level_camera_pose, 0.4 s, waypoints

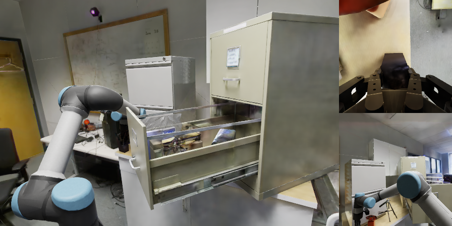R -370 517 1266, -12 99 1, -56 -6 -83, 35. Camera 594, -1 23 97, 100 5 0
R408629567488599501444494417035

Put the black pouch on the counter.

R408630567487599501445494417000
